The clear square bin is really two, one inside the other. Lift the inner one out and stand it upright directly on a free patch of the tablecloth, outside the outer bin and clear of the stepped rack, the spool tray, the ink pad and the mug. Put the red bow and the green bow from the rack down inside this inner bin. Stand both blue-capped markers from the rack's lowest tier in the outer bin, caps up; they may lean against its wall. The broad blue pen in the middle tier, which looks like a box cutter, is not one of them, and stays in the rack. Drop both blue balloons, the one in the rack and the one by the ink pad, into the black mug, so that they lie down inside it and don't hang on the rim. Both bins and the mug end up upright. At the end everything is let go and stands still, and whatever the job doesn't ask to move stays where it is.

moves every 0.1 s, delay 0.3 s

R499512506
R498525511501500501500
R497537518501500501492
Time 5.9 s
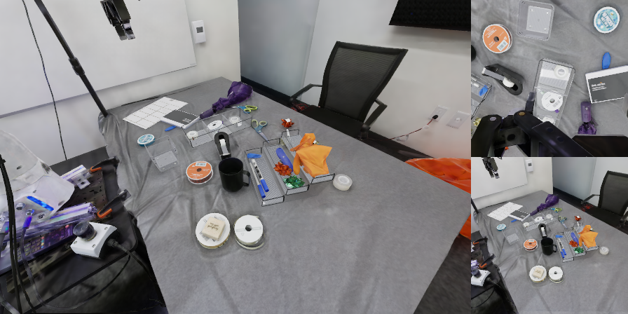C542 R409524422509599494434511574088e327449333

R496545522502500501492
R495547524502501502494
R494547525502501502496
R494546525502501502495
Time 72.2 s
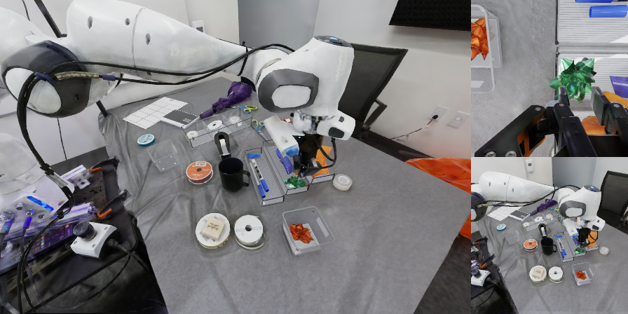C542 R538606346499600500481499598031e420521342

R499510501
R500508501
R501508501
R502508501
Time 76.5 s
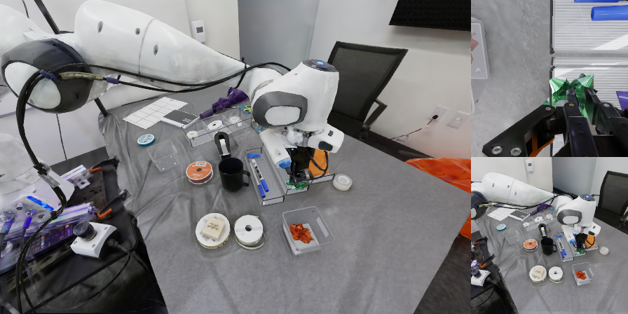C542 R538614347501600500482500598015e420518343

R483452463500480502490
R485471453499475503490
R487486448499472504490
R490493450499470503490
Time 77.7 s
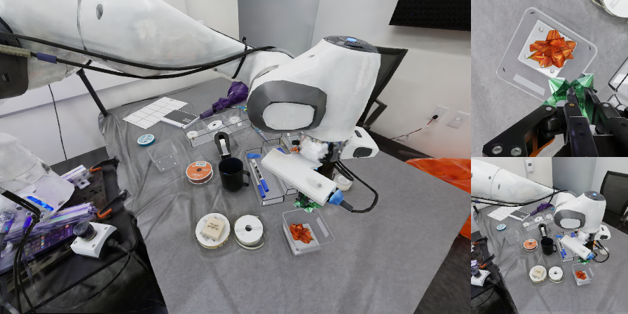C542 R535600317501600500432501574014e417508330

R503491484500489501490
R502493487500491501490
R502495490500493501490
R501497490500493502490
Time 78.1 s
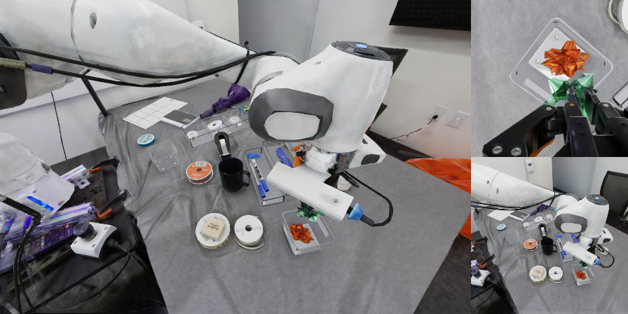C542 R535600311501600500424501565014e418510327

R501498489500494502490
R502498489500494501490
R502498489500494501490
R502495491500495501490
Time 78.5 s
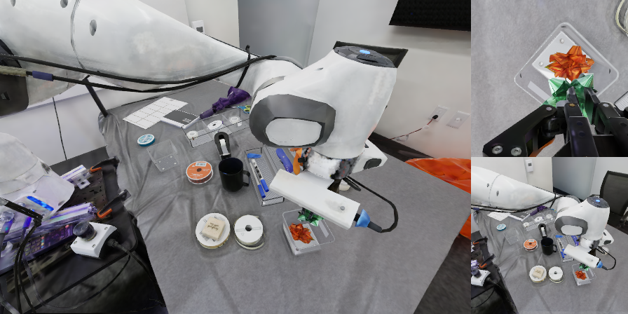C542 R535602310501600500421501561014e418512326

R502492492500496501490
R502490494500497501490
R501489494500497501490
R500489494501497501490
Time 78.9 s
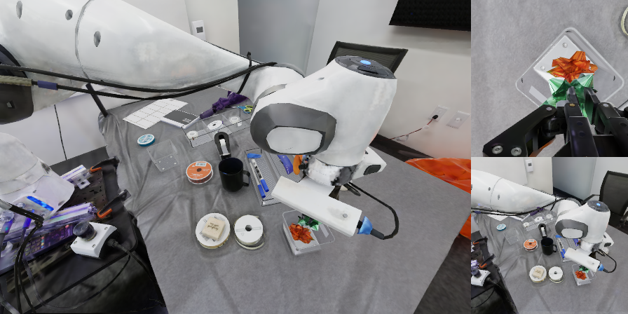C542 R536604309501600500420501559014e418514326

R500490494501497501490
R501491495
R502493496
R502495499
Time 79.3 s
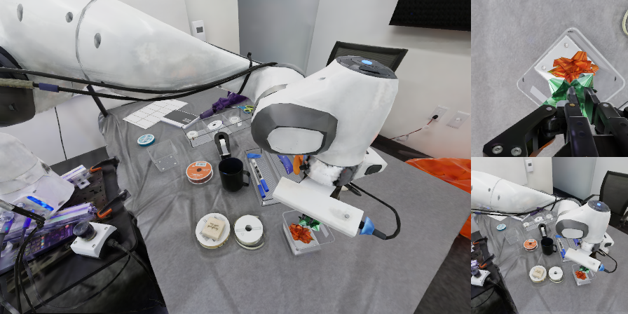C542 R536603308500600500419500558014e418514325

R502498501
hold
hold
hold
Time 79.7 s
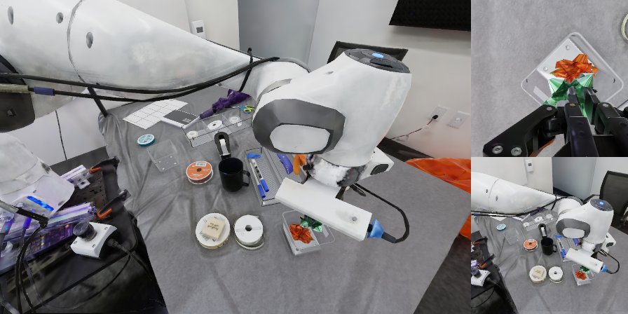C542 R536601307500600501418499557014e418515324

hold
hold
hold
R502512505
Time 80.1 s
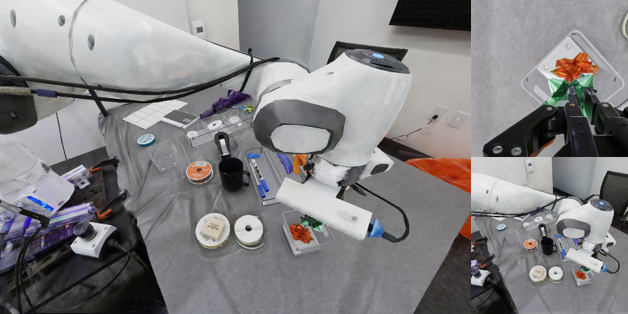C542 R536601307500600501418499557014e419517325

R505522508
R506523508
R507526507
R507525505
R507522504
R506519503
R506514502
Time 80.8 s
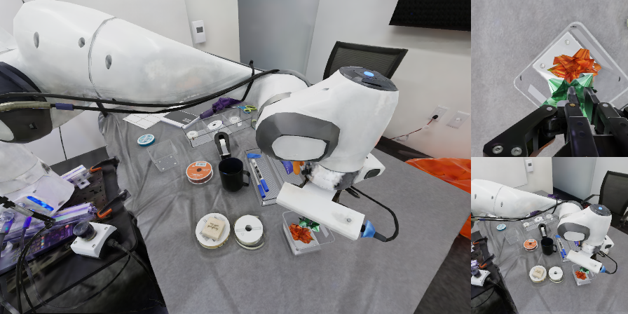C542 R537609310499600501417499556013e419523326

R505511501
R504509500
R503509500
R503510500
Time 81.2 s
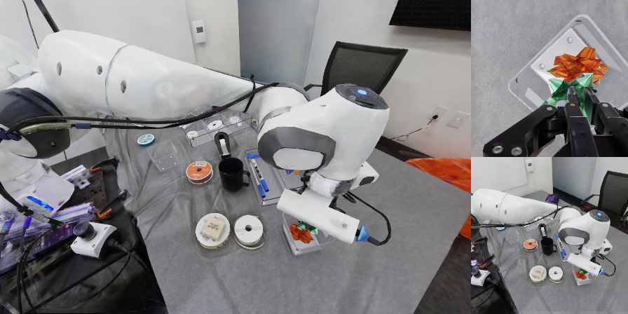C542 R538614311499600501417499556013e420531326

R502511501
R502509501
R502506501499502500539
R501504501499502500540
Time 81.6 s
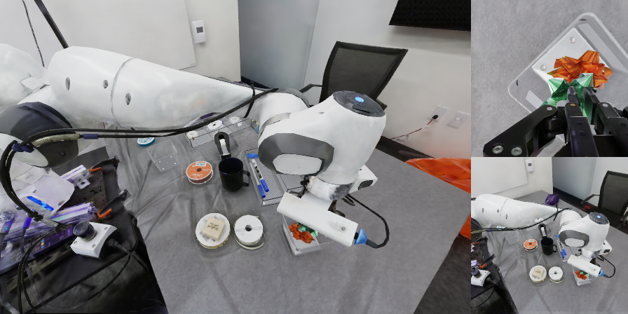C542 R538616311500600501417499556007e420535326

R501503501499502501538
R501502501499502501529
R501502500499502500520
R501501500499502501511
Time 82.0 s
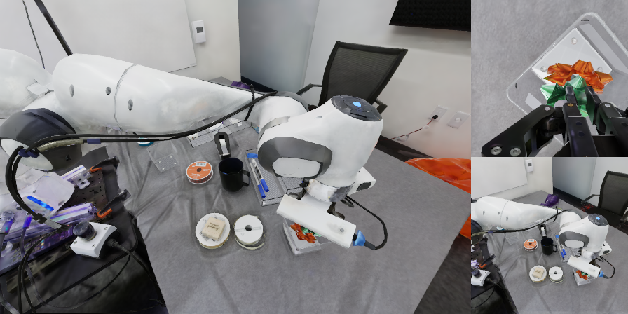C542 R538617311500600501417499556025e420537326

hold
hold
hold
hold
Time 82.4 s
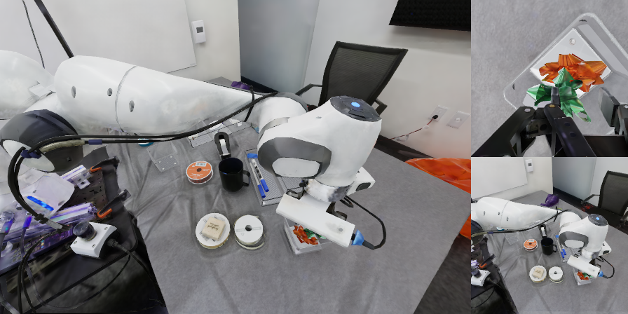C542 R538618311500600501418500557046e420538327

hold
hold
hold
hold
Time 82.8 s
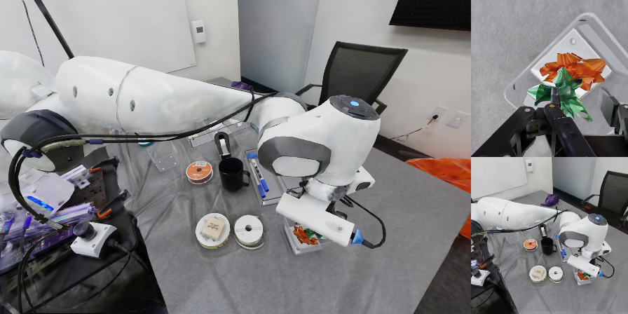C542 R539618311500600500418500557046e420538327

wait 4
R498486498
R497475496
R497474496e500446496
R496465495e499434495
R493459495e497427495
R493463496e496434496
R494470498e496444497
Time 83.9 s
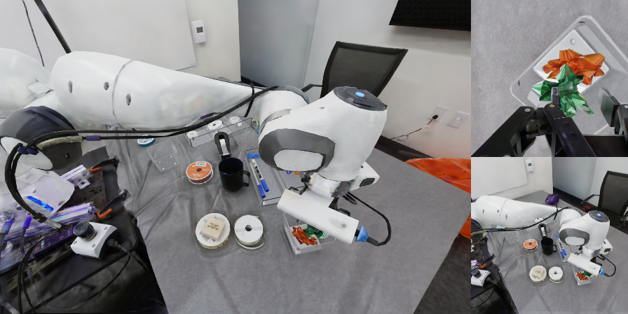C542 R539612310500600500418500558046e420534326

R492478503501498500500e495449499
R491483507501497500500e494452500
R486487520502491500500
R481489533503485500500
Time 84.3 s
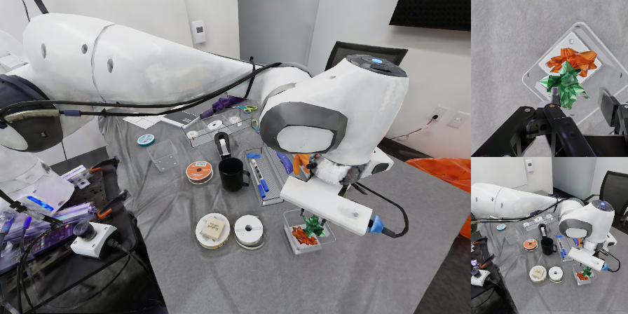C542 R538602309500600500419500558046e420524326

R477493544503480500492
R472496550503478500492
R472497545502480500494
R470498544502479499500
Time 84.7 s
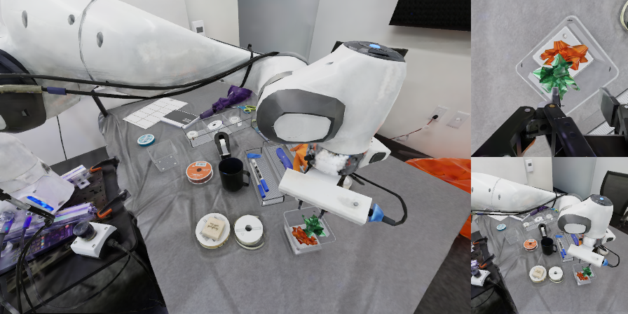C542 R537600315500600502414499551043e418514327

R470498544502478499500
R472498539502479499500
R471498540502479499491
R472498542502478498491
